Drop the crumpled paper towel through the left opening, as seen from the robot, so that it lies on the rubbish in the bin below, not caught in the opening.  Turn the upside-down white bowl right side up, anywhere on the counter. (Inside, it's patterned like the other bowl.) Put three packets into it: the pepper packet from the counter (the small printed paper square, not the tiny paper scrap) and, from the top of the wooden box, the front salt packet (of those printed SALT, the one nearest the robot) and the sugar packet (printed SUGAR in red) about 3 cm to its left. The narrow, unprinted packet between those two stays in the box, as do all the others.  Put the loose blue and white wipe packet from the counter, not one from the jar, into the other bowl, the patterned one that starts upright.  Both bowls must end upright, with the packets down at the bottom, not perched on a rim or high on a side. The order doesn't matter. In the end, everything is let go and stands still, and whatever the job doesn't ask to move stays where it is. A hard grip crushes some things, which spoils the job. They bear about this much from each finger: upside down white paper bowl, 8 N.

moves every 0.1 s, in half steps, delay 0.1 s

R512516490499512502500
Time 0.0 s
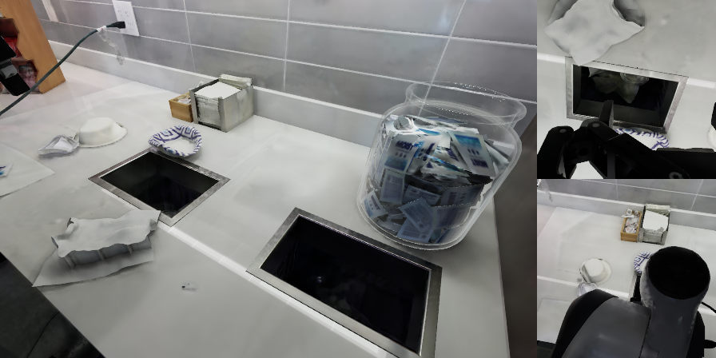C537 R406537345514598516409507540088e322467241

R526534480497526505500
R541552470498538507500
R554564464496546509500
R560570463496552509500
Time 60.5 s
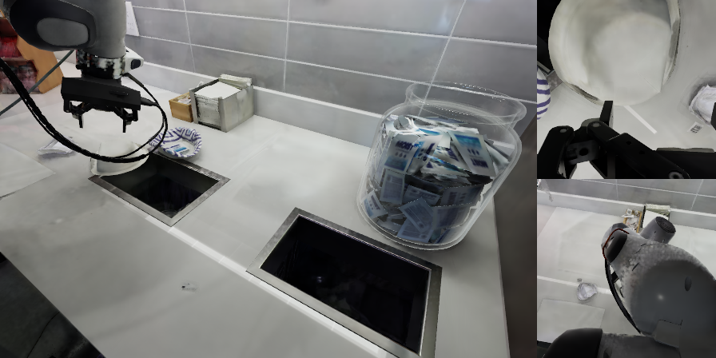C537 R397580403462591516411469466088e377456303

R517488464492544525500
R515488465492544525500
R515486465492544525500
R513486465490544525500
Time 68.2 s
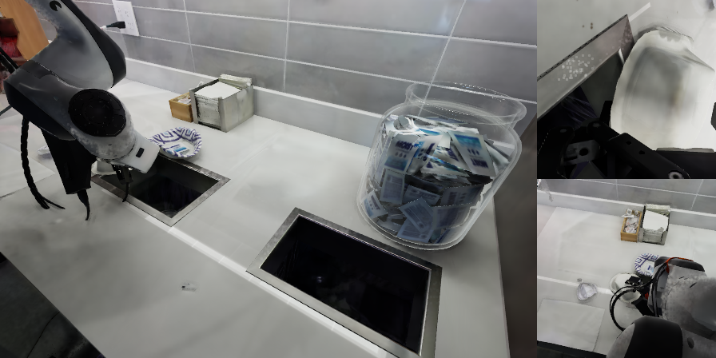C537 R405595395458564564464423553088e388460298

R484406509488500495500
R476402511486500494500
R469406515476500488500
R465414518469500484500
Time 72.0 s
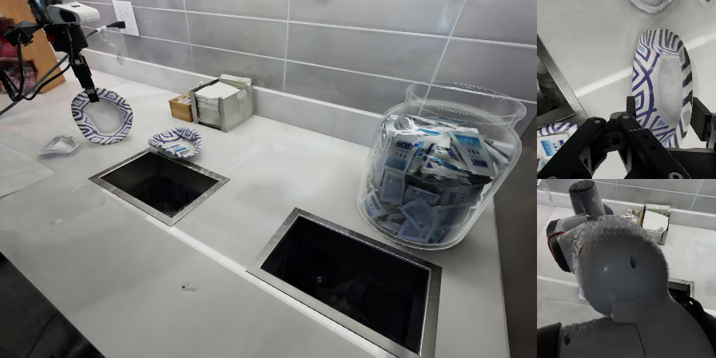C537 R384568425506600500446503584051e374459313

R452552573489500507500
R452554575489498505500
R457544564491498507500
R450546566491498507500
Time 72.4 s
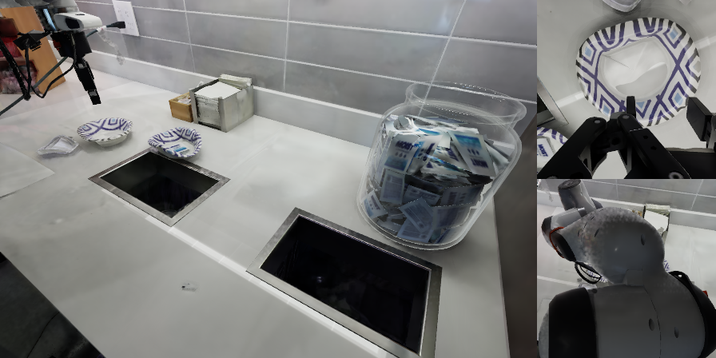C537 R379573434508600495447509584051e379466324

R448548568491498505500
R449552570490498503500
R444554569488496503500
R455548554491496505500
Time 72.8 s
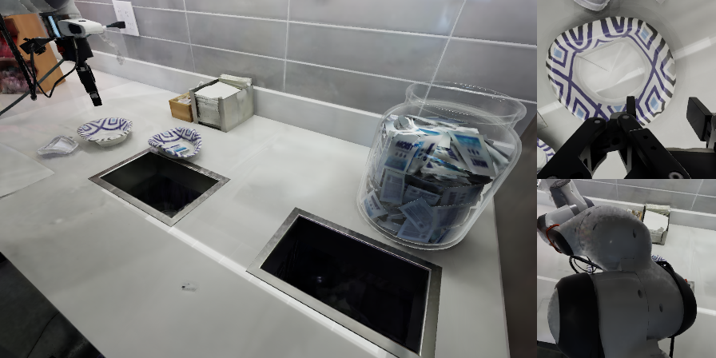C537 R374578441510599491447513584051e380474333

R458536551491498505500
R463526547491498505500
R467518544491498507500
R465494539493498506500
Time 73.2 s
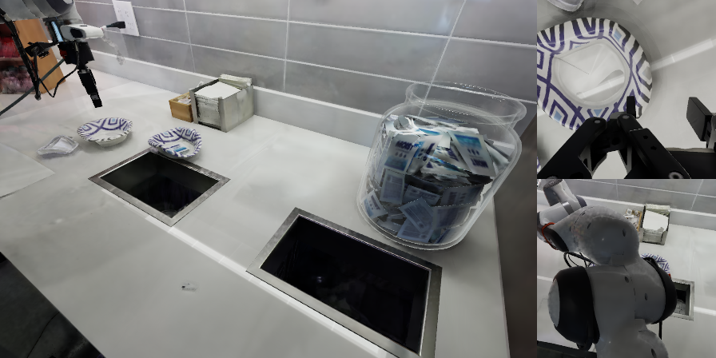C537 R371581447512598487448517583051e378480341

R467474532496496507500
R473478524498496507500
R476490517498496509500
R477506508496496509500
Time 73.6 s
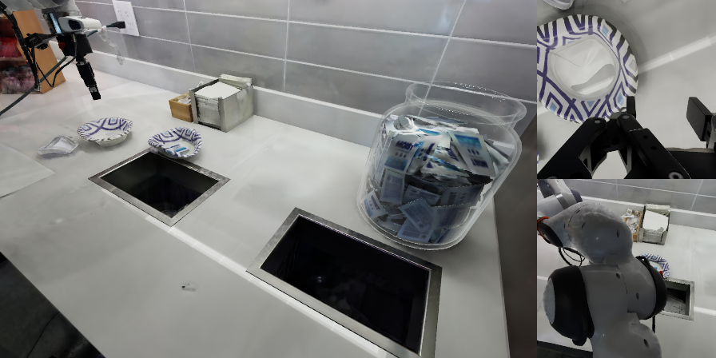C537 R369576451513598487449518584051e376483343

R476514504496494509500
R476518503496494509500
R476518503496494509500
R476516504496494509500
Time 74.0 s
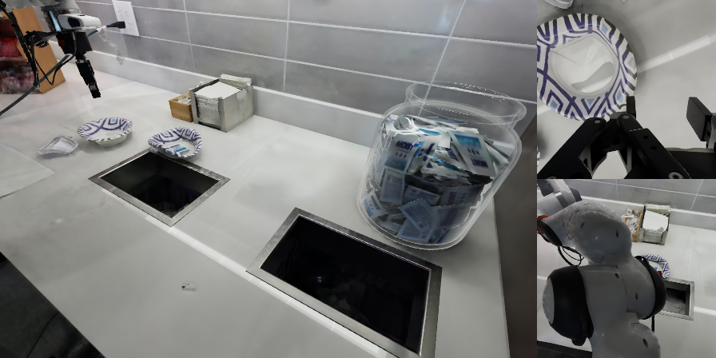C537 R369576451513598487448518584051e376483344

R483512505498496509500
R488504503498498507500
R494500502
R498496501
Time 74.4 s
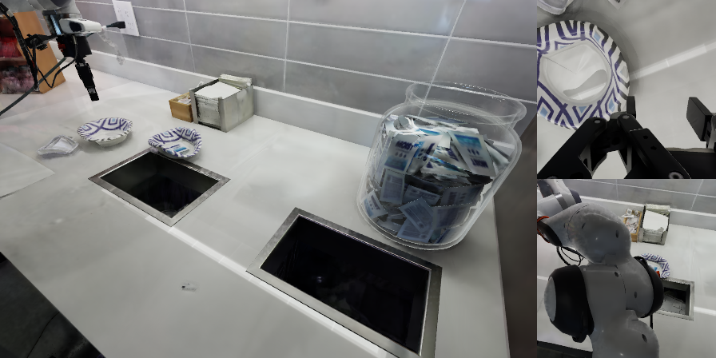C537 R367578452510598486446518582051e376485345

R499496498
hold
hold
hold
